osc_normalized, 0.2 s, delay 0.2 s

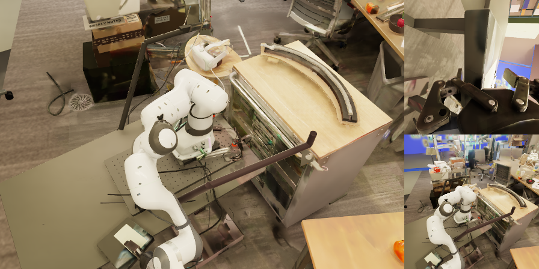R 315 -501 -141, -81 -32 -49, -44 -22 87, 87. Camera 895 -504 1239, -54 31 -78, 50 87 0

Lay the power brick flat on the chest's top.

[0.027, 0.013, 0.008, 0.002, 0.000, 0.003, -0.08]
